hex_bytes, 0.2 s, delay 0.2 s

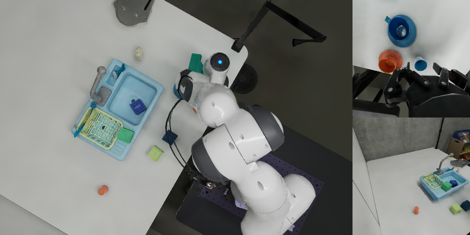R 156 1265 227, 0 100 0, 25 0 97, 80. Camera 1319, 1 100 4, 100 -1 0

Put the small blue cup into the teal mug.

800800800800800800188
